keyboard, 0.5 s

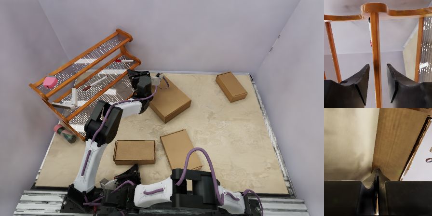R -120 840 249, -20 52 83, -16 -86 49, 0. L -163 701 703, -33 5 94, 0 100 -5, 29. Camera 856, 0 83 56, 100 0 0

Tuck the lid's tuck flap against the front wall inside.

L> x18
